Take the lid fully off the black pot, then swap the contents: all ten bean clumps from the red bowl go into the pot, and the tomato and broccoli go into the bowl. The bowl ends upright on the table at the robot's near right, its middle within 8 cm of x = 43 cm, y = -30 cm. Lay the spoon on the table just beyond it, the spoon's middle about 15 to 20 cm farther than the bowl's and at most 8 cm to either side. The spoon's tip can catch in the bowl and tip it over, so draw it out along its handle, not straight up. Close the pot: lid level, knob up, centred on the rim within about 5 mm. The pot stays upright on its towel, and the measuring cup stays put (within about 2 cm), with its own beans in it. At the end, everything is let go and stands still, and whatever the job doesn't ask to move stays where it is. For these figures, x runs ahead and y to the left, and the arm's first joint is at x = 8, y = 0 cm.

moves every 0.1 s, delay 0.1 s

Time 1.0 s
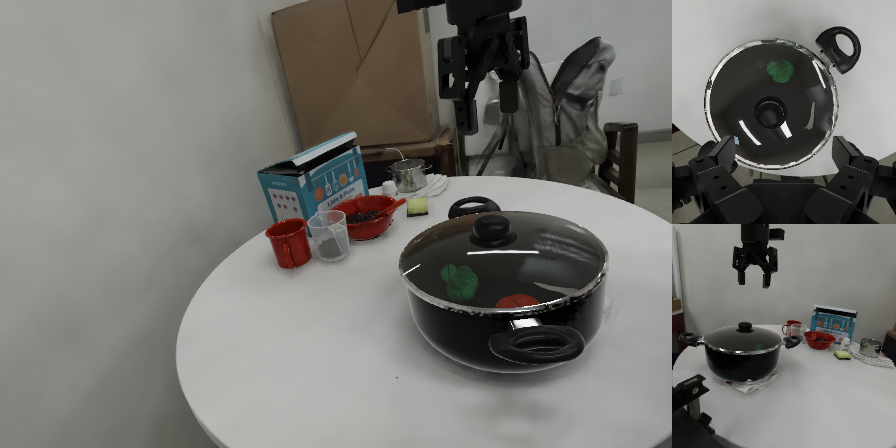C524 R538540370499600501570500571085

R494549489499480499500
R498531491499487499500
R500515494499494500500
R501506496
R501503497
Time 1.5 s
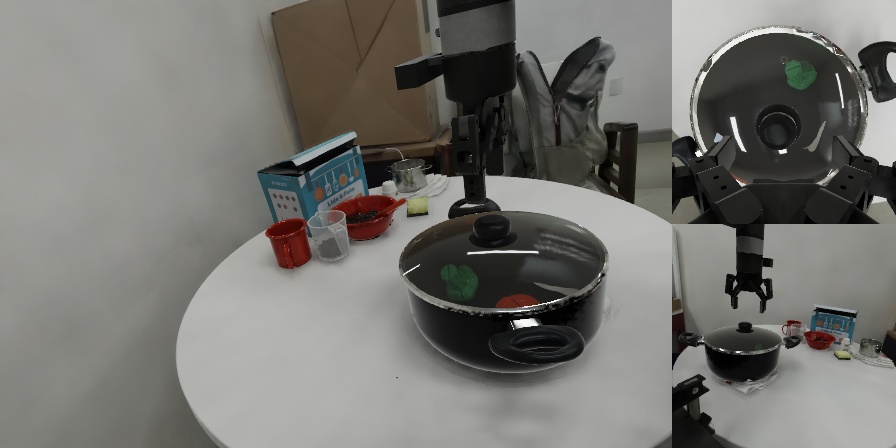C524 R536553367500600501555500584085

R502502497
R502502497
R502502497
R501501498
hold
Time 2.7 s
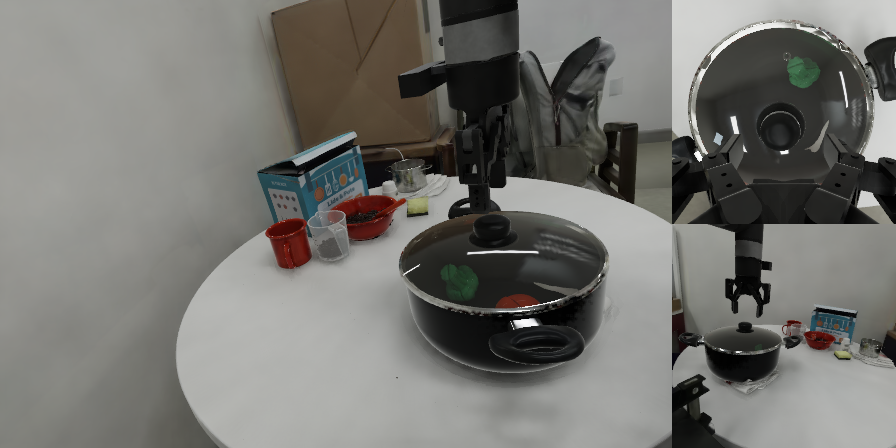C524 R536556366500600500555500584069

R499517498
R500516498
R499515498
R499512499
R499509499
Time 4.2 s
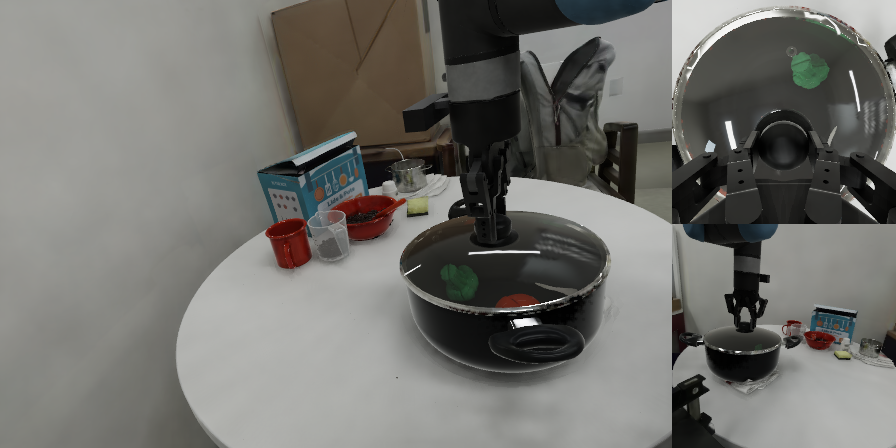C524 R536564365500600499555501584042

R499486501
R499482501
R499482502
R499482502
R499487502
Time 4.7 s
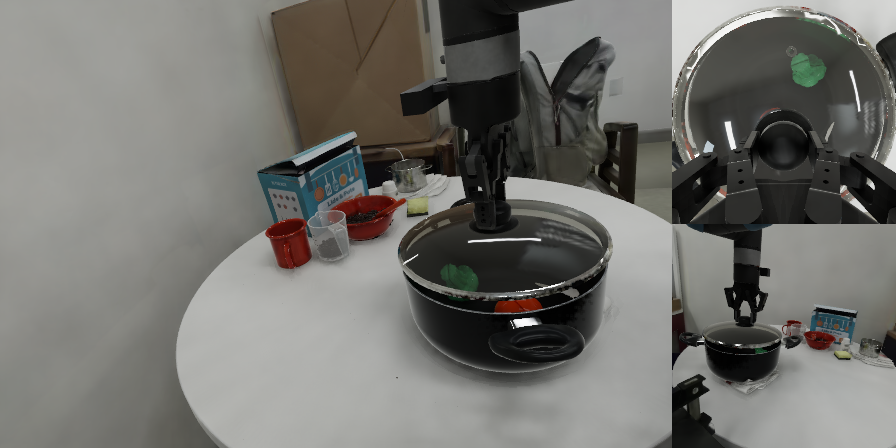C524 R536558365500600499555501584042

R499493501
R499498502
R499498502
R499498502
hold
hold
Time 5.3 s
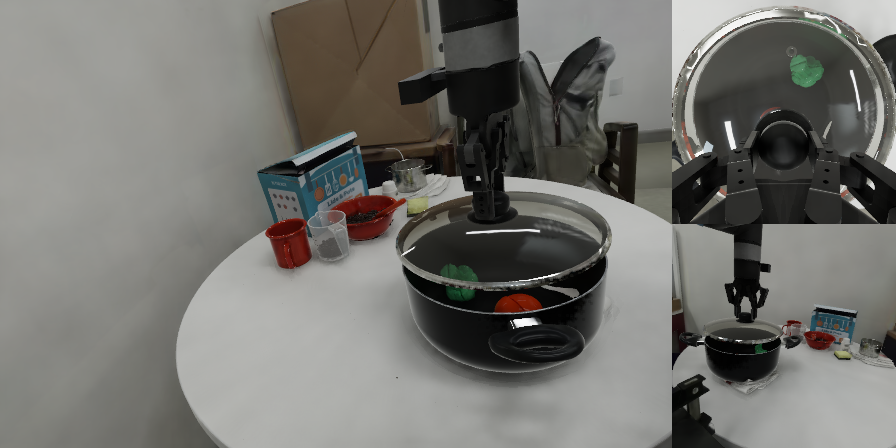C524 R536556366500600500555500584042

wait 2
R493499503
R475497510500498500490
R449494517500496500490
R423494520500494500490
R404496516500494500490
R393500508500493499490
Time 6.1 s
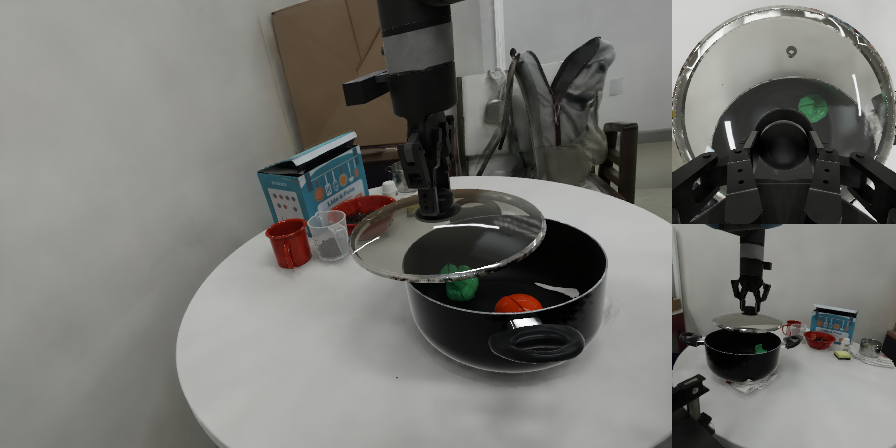C524 R516554372499600500551500586042

R392503497500493499490
R400506488500493499490
R419508483499495500490
R448508486499497500490
R477505492
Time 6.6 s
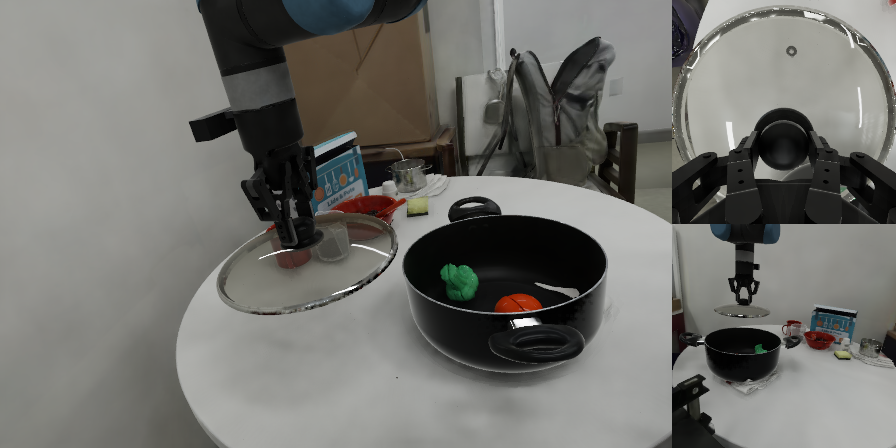C524 R470555369499600500542500591042

R495504497
R501503499
R501503499
R501502499
R501502499
R500502499
R500502499
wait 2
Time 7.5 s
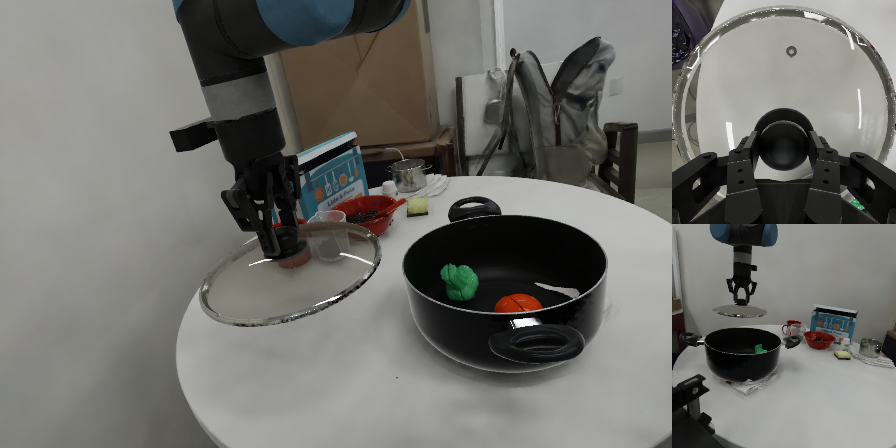C524 R469556369500600500542501591042

hold
R499519501
R498561502500499500490
R499599501500498500490
R502594498
R503552498
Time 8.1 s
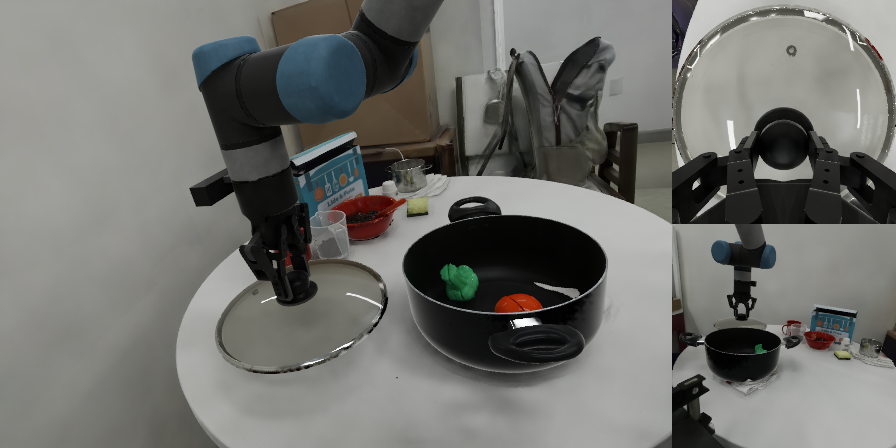C524 R469578369500600500541500591042

R502514499
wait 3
R500504500
R500508500
R500511500
R500509500
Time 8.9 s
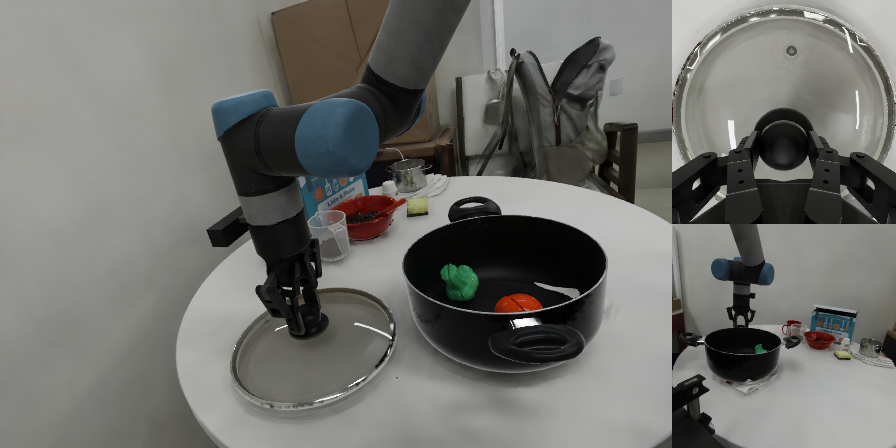C524 R469588369500600500540500592042

R500508500
R500505500500500500535
R500503500500500500535
R500501500500500500535
R500501500500500500530
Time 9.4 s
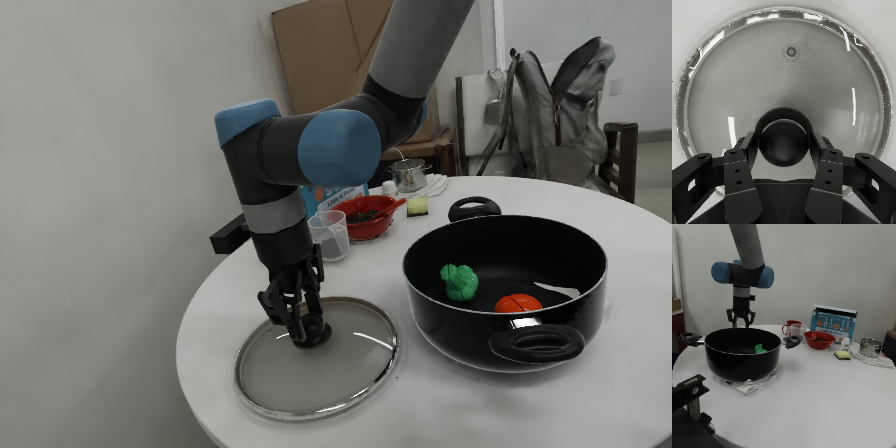C524 R469590369500600500540501592053

R500495500500500500518
R500489500500500500507
R500484500
R500482500
R500482500
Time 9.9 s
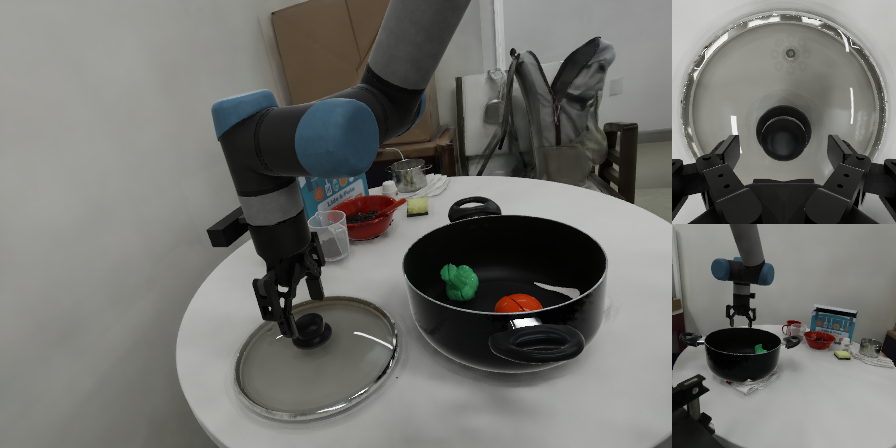C524 R469586369500600500540501592077

R500487500
R500493500
R500497500
R500498500
hold
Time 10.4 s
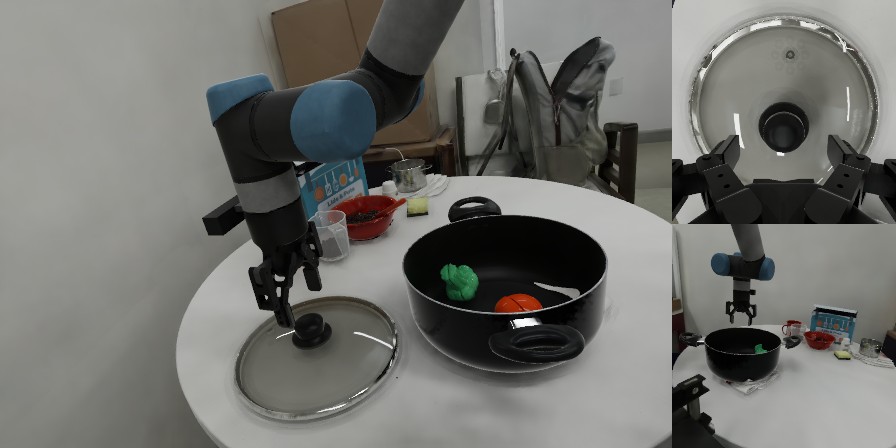C524 R469583369500600500540500592077

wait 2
R510495503499499499500
R536483510497497497500
R572467515494494495500
R603456513491493495500
R620452503488492496500
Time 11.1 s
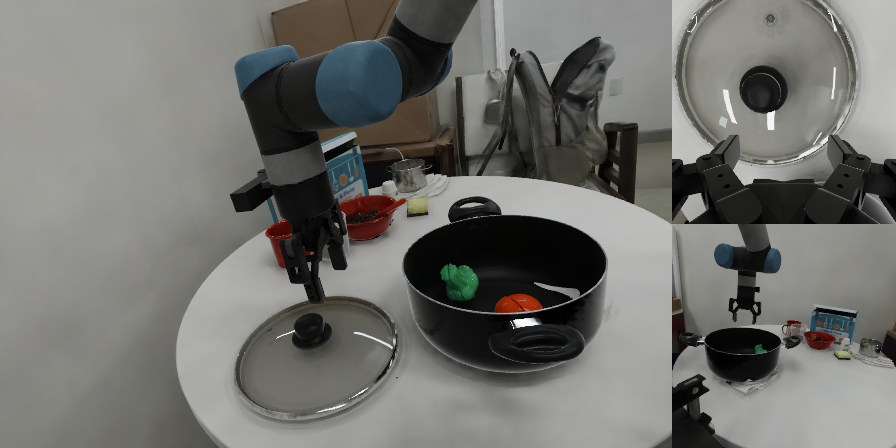C524 R485576372504600495536503593077

R622456488487492497500
R610464476487492499500
R586475471489493500500
R554485477492496501500
R524494489496498501500
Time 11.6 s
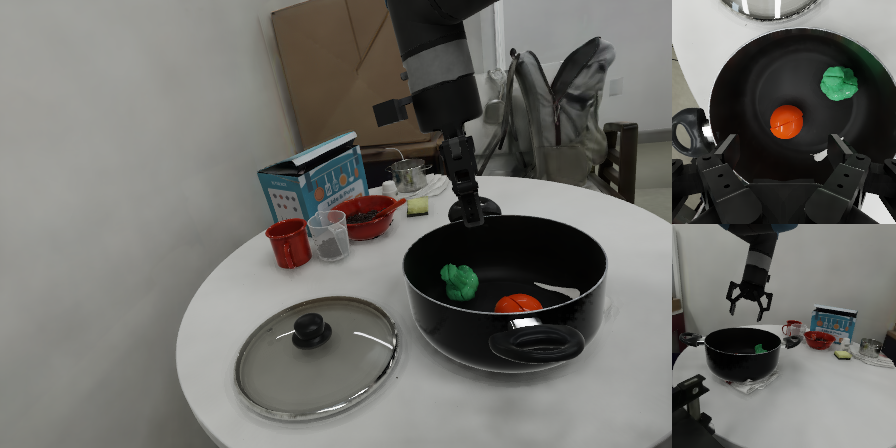C524 R535558363509597476524521595077

R506499497
hold
hold
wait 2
R501507501
R502513501
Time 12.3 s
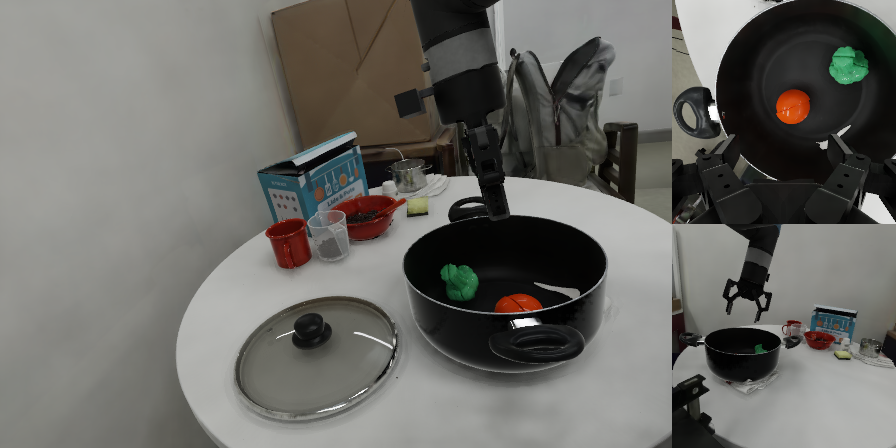C524 R537558363508597475524522595077

R502517501
R502517500
R503517500
R503518500
R503518501
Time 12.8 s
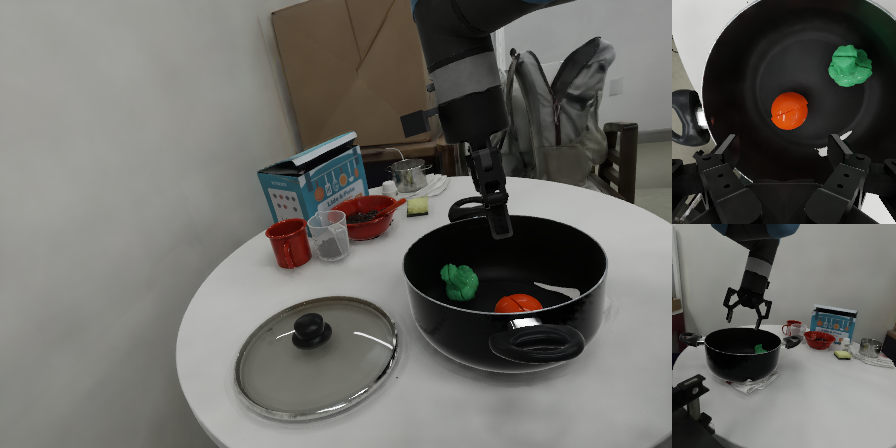C524 R538566363508597475524522595077

R503515501
R503515499
R503515497
R502518496
R502517495
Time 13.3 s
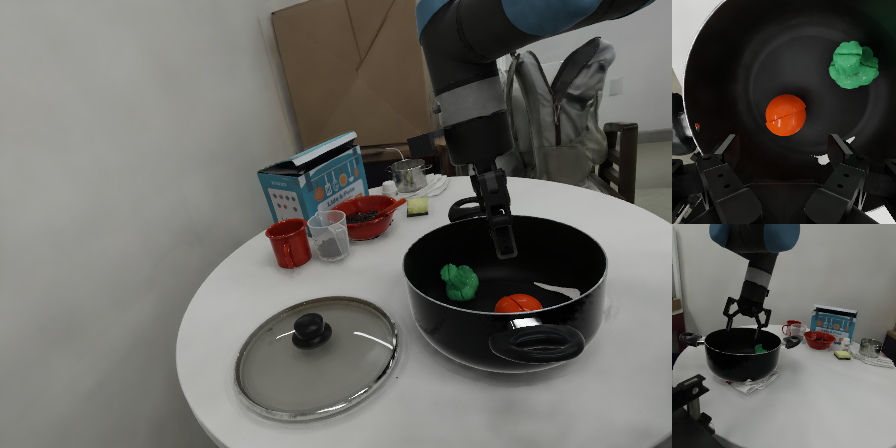C524 R538572362508597475524522595077

R502518495
R502517495
R502518496
R502517495
R501513496
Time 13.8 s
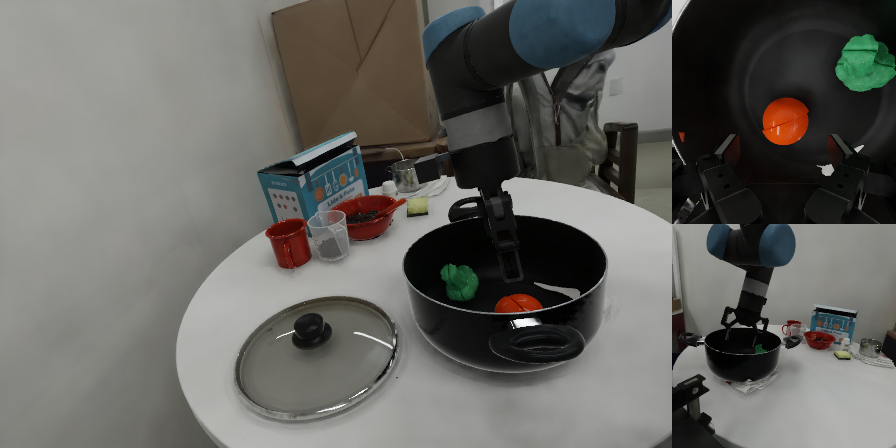C524 R539579361508597475524522595077

R501513496
R501514496
R502517495
R501516496
R501515496
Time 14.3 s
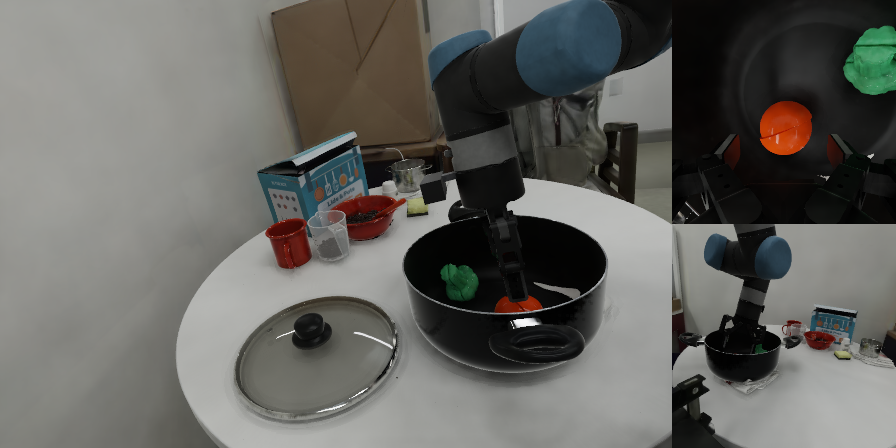C524 R540586359508597475524522595077

R501513496
R501512496
R501511497
R501510497
R501509497
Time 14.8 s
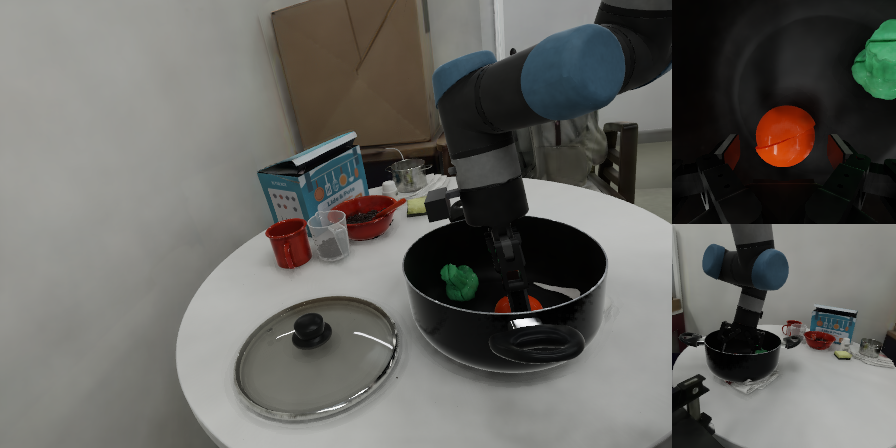C524 R540590358508597475524522595077

R501508497
R501508497
R500506497
R500504498
R500502499
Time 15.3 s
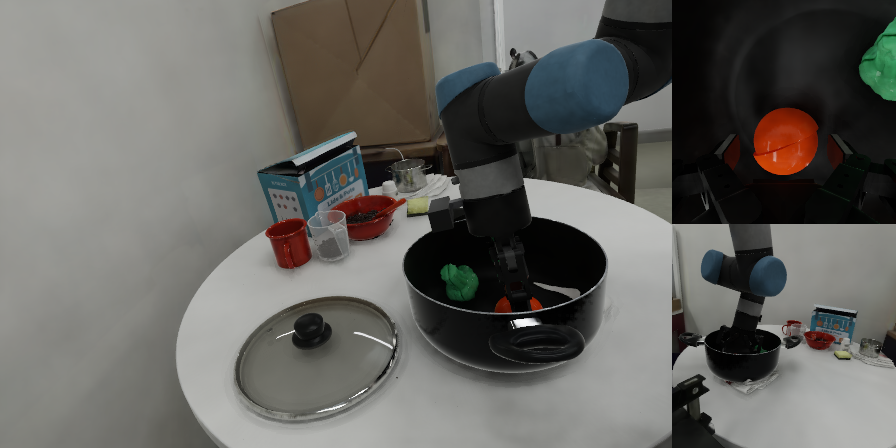C524 R540593357508597475524522595077

R500504499
R500505498
R501505498
R501502499500500500460
R500501500500500500460
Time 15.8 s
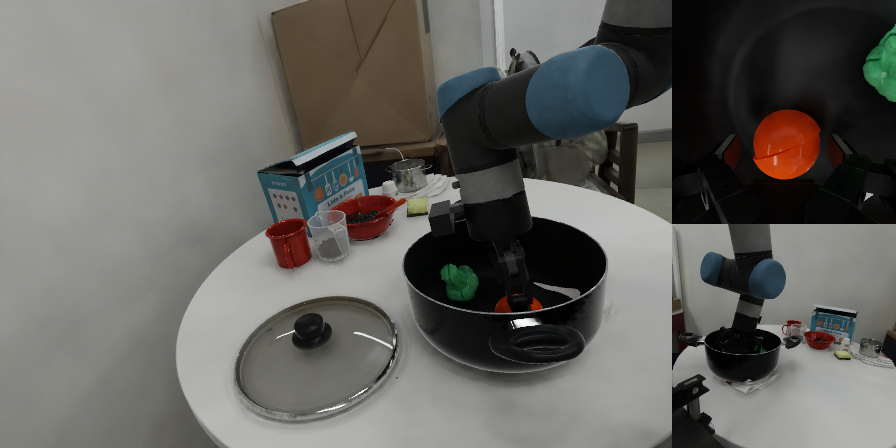C524 R541594357508597475524522595077

R500500500500500499460
R500499500500500499460
R500499500500500500460
R499498501500500500460
R499494502500500500460
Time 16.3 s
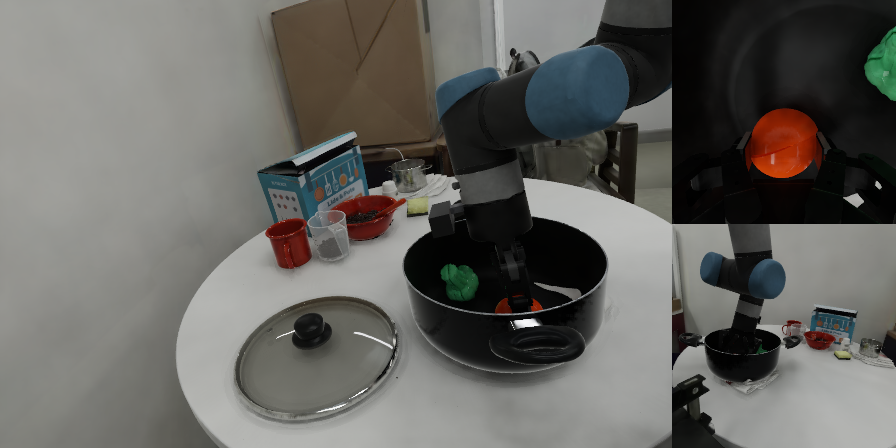C524 R541594356508597475524522594051

R499489503
R499490503
R499495503
R499499502
R499499502
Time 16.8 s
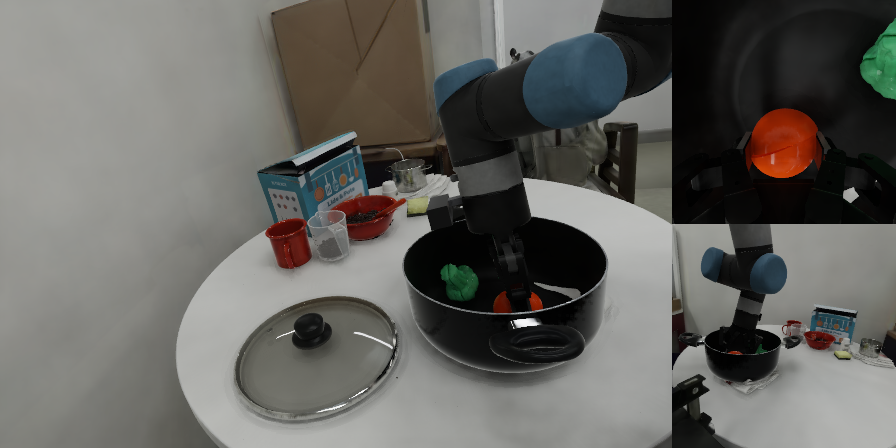C524 R540592357509596475524522594051

R499499502
R499499502
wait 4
R503494503
R512478512
R525457522
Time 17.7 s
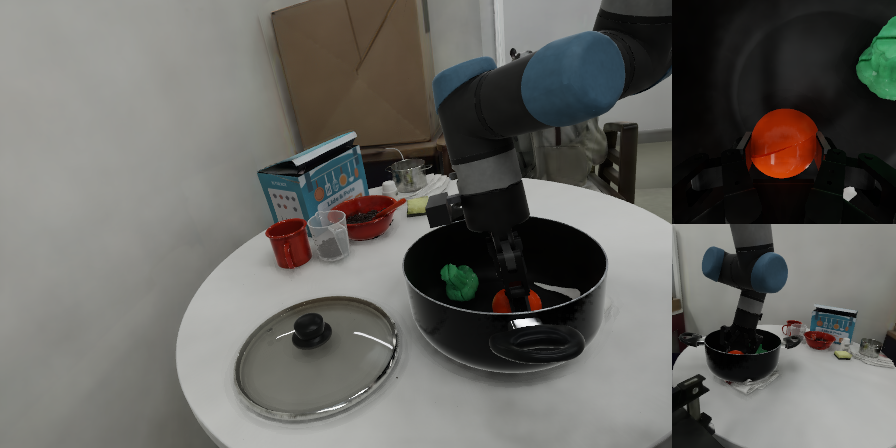C524 R541590358509596475524522594051

R538438528
R547428525
R551426518
R550432510
R542445503
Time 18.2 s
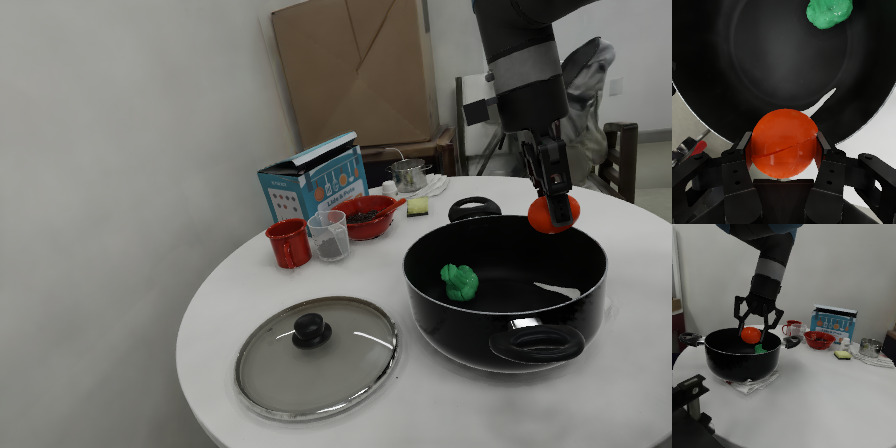C524 R561559368509596475524522594050

R528465499
R513484499
R504497500
hold
hold
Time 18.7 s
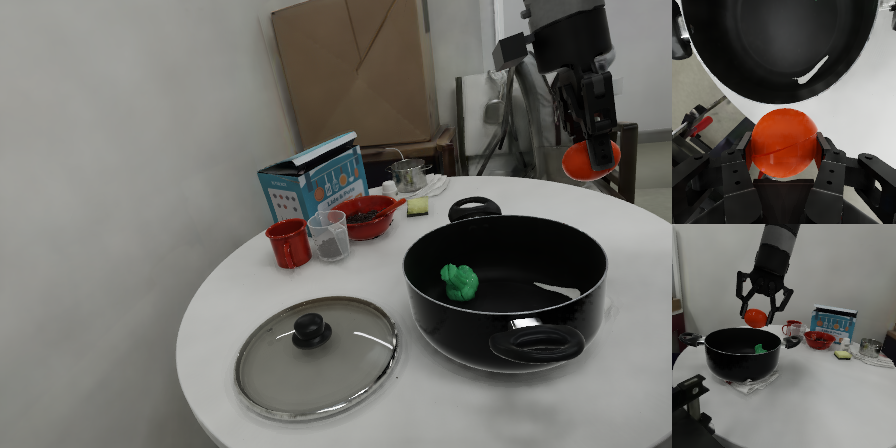C524 R568550367509597475524522595050

hold
R502506502
R505519507
R511538514
R517556516
R522566515
R525570509
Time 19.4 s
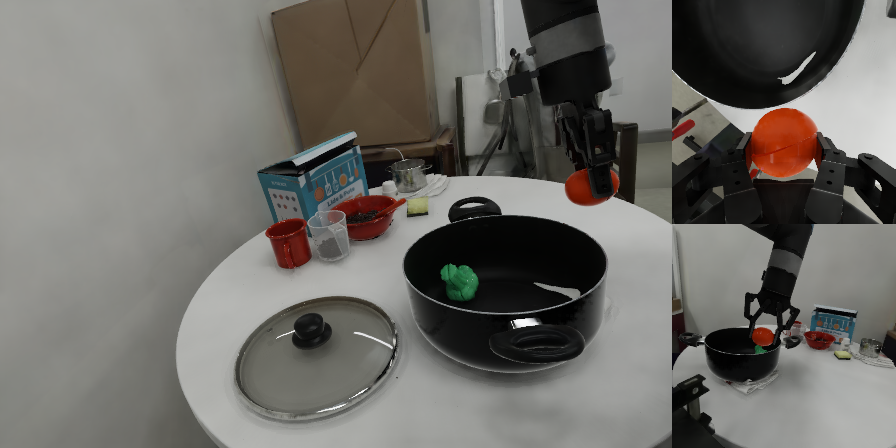C524 R573567373509597476524522595050

R526567504
R524560497
R519547494
R512530494
R505514496
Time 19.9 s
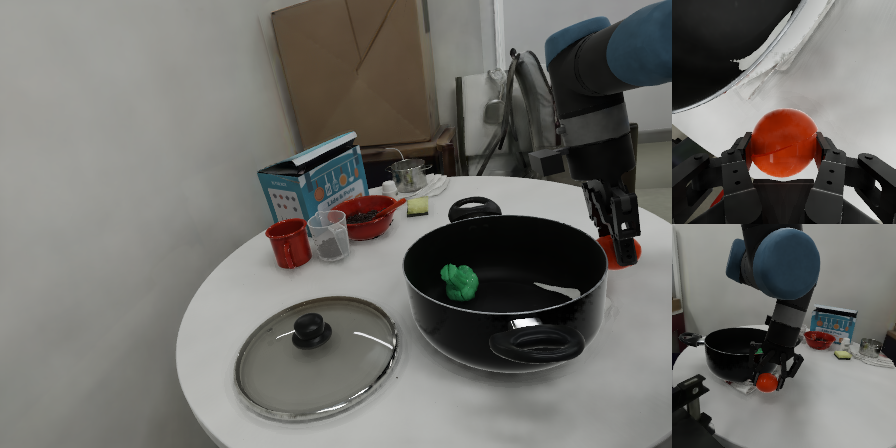C524 R582590374509597476524522595050

R501504498
R500501498
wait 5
R500506499
R500512500
R500511500
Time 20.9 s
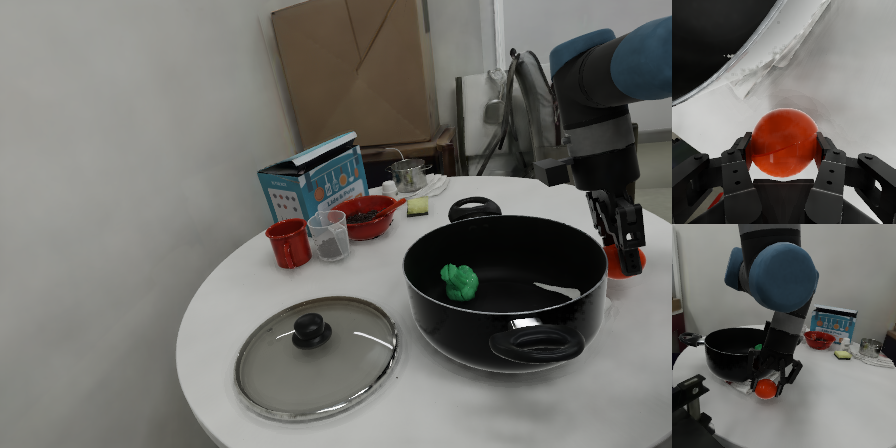C524 R583593373509597475524522595050

R500507500
R500504501
R500504501500500500526
R500502501500500500526
R500500501500500500526
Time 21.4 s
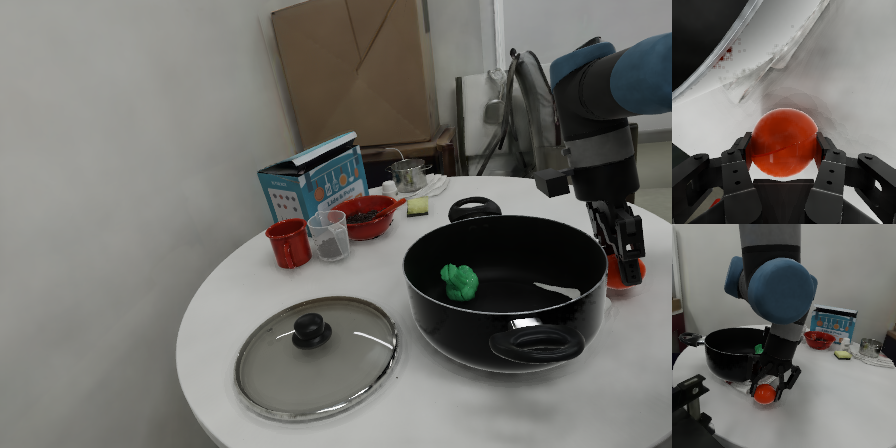C524 R583597373509596475524522594053

R500500501501500500522
R500494501501500500510
R500488501
R500483501
R500483500
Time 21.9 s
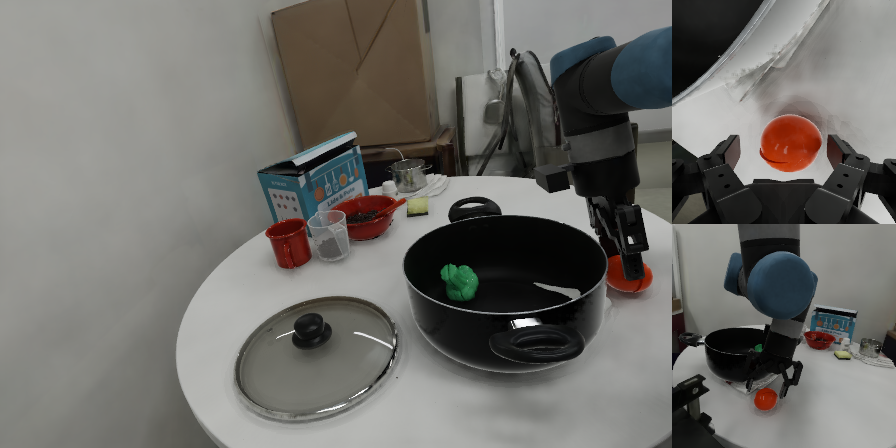C524 R583593373509597476524522595076

R500483500
R500483500
R500482500
R500482500
R500486500
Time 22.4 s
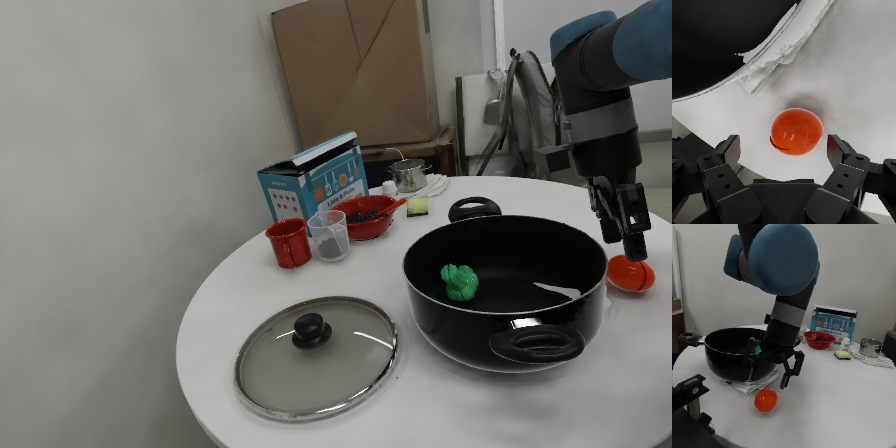C524 R583586373509597475524522595076

R500493501
R500498501
hold
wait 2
R496493499501501501500
R486478493504503502500
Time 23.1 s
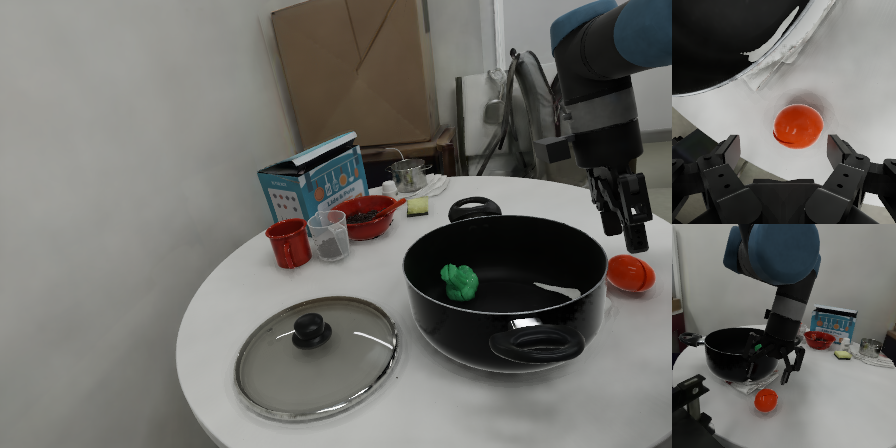C524 R583584373508597476524522595076

R474460483507506504500
R466451474509508505500
R468455471509508505500
R477470477506505504500
R489487487503502502500
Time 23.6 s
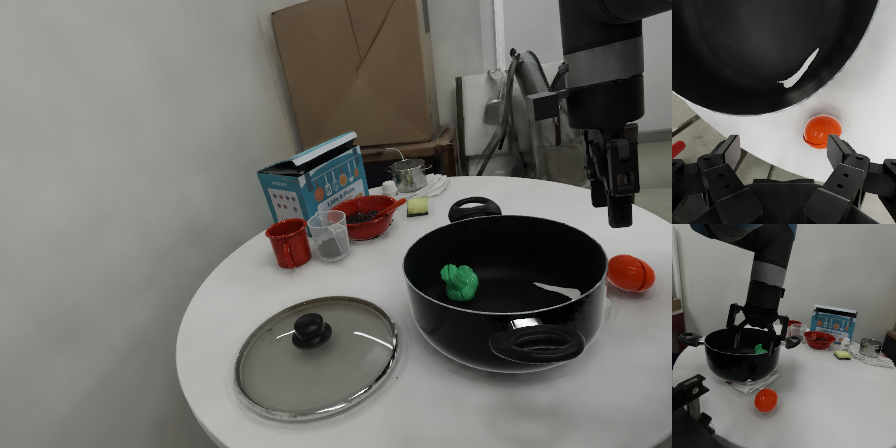C524 R571566364500599487533512594076

R497497495
R500501498
R500501498
R499501498
R499501498
hold
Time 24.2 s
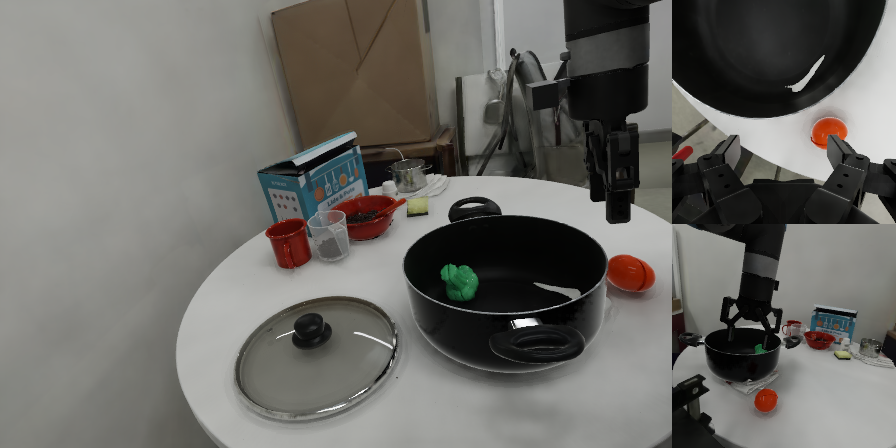C524 R570565363500599488533512594076

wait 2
R499501501
R496502504502502500500
R491504508505504500500
R486506512508506500500
R481508514510507500500
R477509515512508501500
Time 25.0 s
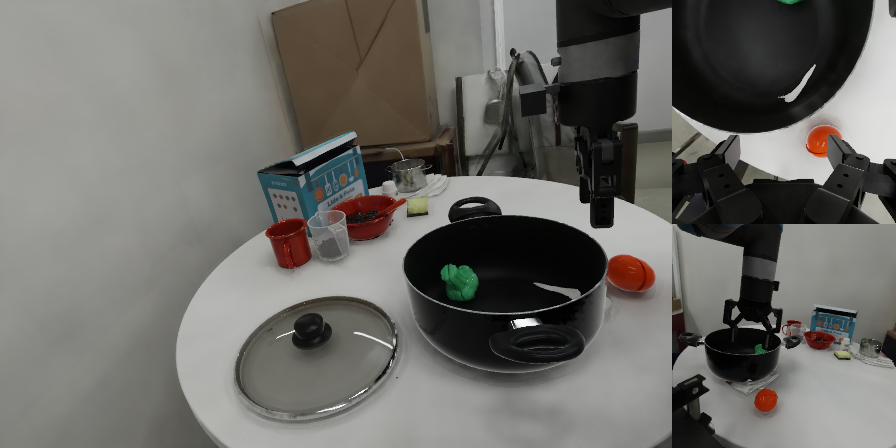C524 R567567366499600494538506592076

R472509514513509502500
R469508513514510503500
R466506511514511505500
R466504508515511507500
R465502505514510508500
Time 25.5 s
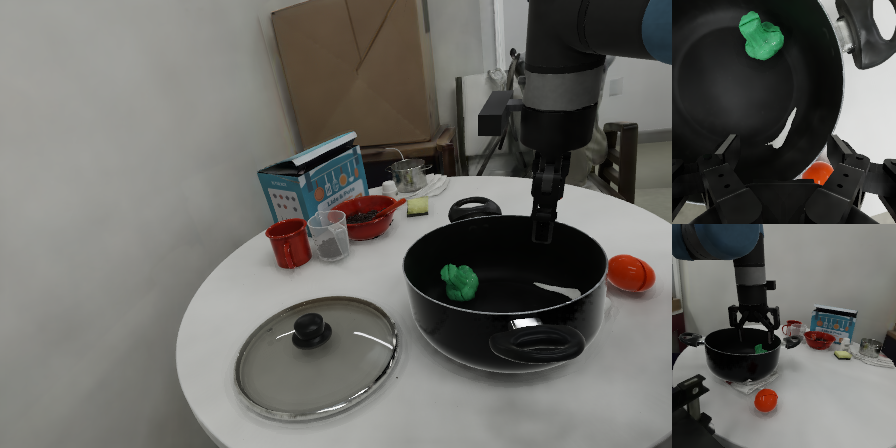C524 R552570372494598518553487584076

R465501502513510509500
R467499499511509510500
R470498497510509511500
R474497495509507510500
R478497494507506509500
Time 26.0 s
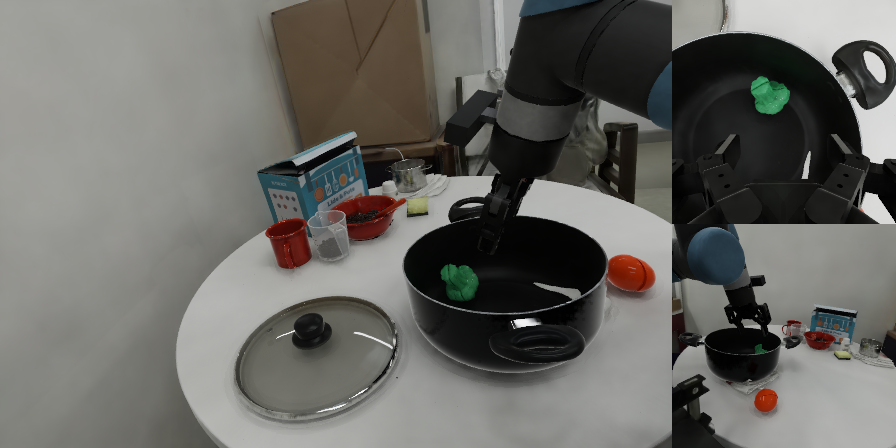C524 R537570372483591537567483572076

R484497495505504507500
R490498497502503504500
R496499498
hold
hold
